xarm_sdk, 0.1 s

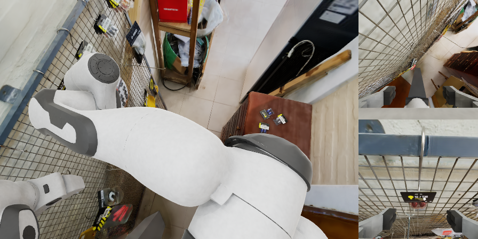R 620 76 553, 47 52 -71, 74 -67 0, 76. L 319 231 492, -5 -1 -100, 4 -100 1, 78. Camera 201 -113 1108, 29 -14 -95, -44 -90 0
right.set_servo_cartesian([620.0, 75.8, 553.4, 179.8, -44.8, 48.0])
right.set_gripper_position(833)
left.set_servo_cartesian([319.1, 231.5, 491.7, 179.7, 2.8, 2.2])
left.set_gripper_position(850)

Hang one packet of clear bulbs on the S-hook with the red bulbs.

right.set_servo_cartesian([611.7, 65.5, 555.8, 180.1, -43.8, 47.8])
right.set_gripper_position(850)
